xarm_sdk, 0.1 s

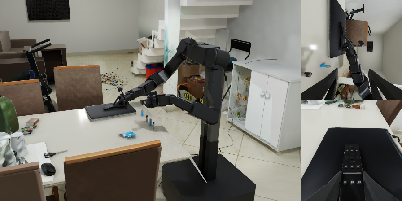R 562 -256 60, 91 7 -41, 9 -100 1, 35. L 437 46 192, 41 -89 -22, 2 -23 97, 52. Camera 994 1682 813, -33 -88 -34, -94 35 0
right.set_servo_cartesian([561.6, -256.0, 60.1, 179.1, -65.5, 5.7])
right.set_gripper_position(295)
left.set_servo_cartesian([436.5, 46.1, 192.1, 102.5, -4.0, 23.7])
left.set_gripper_position(440)

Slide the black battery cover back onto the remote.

right.set_servo_cartesian([561.8, -255.4, 56.6, 179.7, -65.3, 4.9])
right.set_gripper_position(0)
left.set_servo_cartesian([436.7, 46.1, 192.0, 102.5, -4.0, 23.7])
left.set_gripper_position(441)
